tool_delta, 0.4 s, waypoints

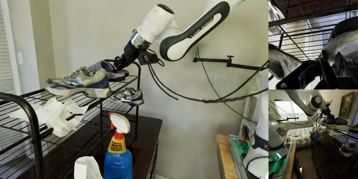R -78 129 778, -56 74 37, -55 0 -84, 21. Camera 529, 1 27 96, 100 -4 0

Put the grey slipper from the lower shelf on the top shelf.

R482507549499494500480
